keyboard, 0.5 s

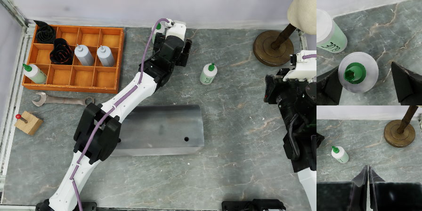R 310 603 265, 1 36 93, 100 -1 0, 0. L 54 810 468, 22 51 83, 97 0 -26, 77. Camera 866, 0 96 29, 100 0 0

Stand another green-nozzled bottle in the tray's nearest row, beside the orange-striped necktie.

-
